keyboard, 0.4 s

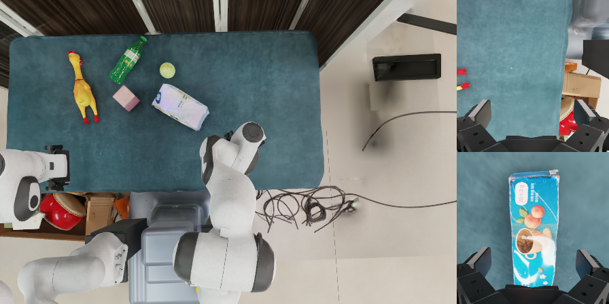R 32 1234 101, -15 98 -10, 53 0 -85, 85. L -535 996 23, -1 100 1, 6 1 -100, 85. Camera 1315, 1 100 8, 100 -1 0

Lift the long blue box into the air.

R> a4 f27 s2 q1
